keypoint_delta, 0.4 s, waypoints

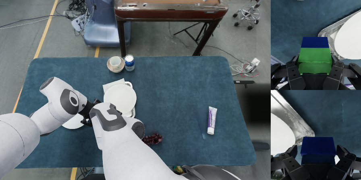R -156 814 147, -51 82 25, -43 1 -90, 85. L -189 774 161, 45 87 -22, 44 1 90, 61. Camera 884, 0 92 39, 100 0 0

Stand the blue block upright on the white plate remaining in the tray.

R500500500482501464515499537 L500500500483500464517500536
